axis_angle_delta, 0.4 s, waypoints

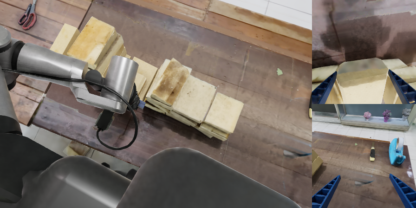R 341 -418 247, 77 30 -57, 36 -93 0, 101. L 271 241 85, 8 17 -98, -2 99 17, 99. Camera 123 33 885, 22 12 -97, 46 -89 0

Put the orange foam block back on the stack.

left position: -2.5 1.1 4.9; rotation: -0.36 0.41 -0.84 0.3; gripper: 10.1
